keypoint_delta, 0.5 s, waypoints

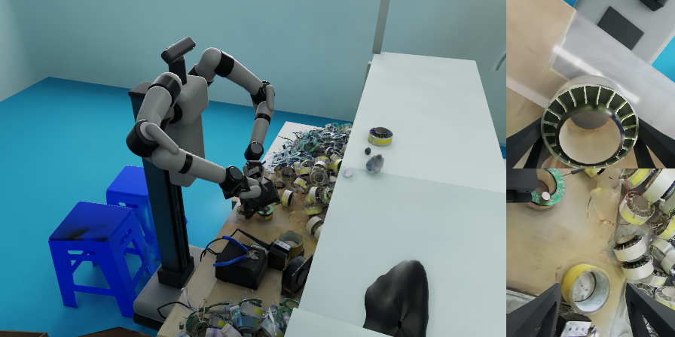R 65 923 1125, 43 81 41, 87 -49 5, 54. L -28 1068 1259, -20 98 -4, -25 -2 97, 66. Camera 1097, 0 57 83, 100 0 0

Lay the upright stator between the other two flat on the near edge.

R500500500496502500504498500 L500506499501501494498499502
